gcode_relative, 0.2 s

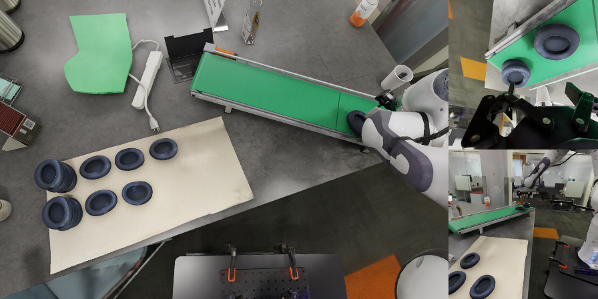R 628 -409 195, 27 -42 -87, 79 61 -5, 88. Camera 291 202 818, 32 -9 -94, -1 -100 9

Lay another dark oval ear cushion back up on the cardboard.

G91 G1 X-8.7 Y-17.5 Z5.3 A-0.6 B-1.9 C-3.8 S88.4
